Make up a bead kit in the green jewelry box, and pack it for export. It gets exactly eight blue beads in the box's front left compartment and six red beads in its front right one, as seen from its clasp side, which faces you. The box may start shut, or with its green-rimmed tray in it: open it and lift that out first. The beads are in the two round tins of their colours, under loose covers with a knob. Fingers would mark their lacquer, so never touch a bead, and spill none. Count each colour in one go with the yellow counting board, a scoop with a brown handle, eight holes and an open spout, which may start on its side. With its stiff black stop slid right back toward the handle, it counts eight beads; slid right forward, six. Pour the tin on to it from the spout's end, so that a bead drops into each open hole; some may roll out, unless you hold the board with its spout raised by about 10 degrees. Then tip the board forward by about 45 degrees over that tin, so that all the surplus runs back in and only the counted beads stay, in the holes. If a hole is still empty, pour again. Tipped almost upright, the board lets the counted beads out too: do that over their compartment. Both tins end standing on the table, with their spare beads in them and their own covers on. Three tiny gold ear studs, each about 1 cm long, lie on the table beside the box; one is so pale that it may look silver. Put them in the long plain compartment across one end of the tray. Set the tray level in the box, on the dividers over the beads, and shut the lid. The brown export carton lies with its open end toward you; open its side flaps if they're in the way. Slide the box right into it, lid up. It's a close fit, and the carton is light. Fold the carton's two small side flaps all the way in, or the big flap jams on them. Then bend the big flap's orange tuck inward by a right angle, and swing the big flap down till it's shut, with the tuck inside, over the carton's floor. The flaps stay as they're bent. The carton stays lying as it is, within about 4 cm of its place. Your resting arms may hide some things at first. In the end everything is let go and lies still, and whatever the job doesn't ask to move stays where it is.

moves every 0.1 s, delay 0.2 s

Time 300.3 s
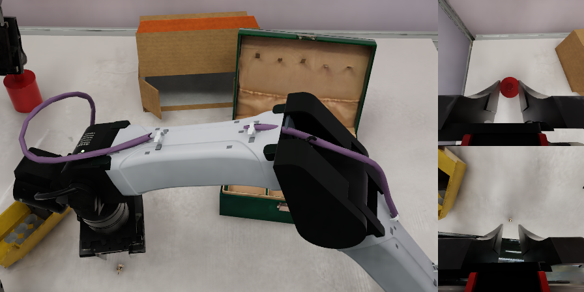C548 R463666345492592538599502516037 L402647441503540592600500497040

R502503498
R502502500
hold
hold
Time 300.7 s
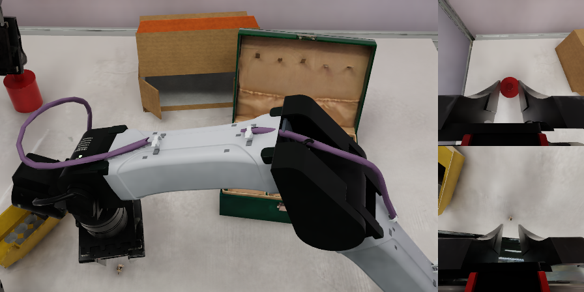C548 R463667344492593537598501518037 L402647441503540592600500497040

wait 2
R505501502501507499500
R510503503502513497500
R510505503503520497500
R509506504504525498500
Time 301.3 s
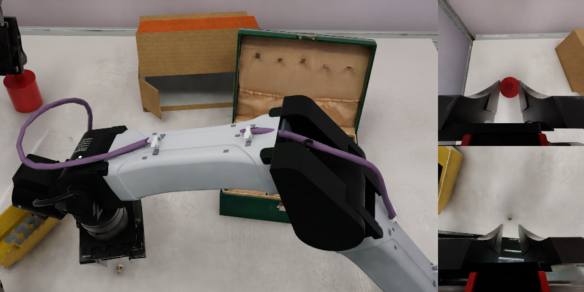C548 R464668343494593536599500516037 L402647441503540592600500497040

R503504504504526500500
R499500504504525502500
R495496503504520503500
R494495502503514504500
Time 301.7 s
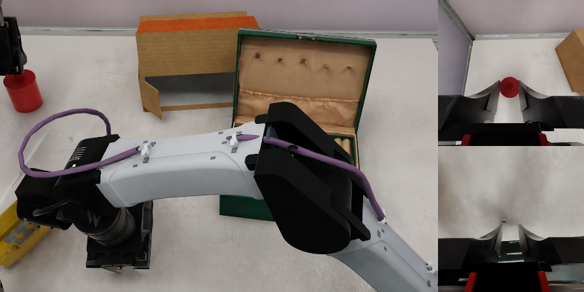C548 R467672343506593535600495495037 L402647441503540592600500497040

R492493503503507504500
R490492503503502505500
R486494504503501506500
R483497505504501508500
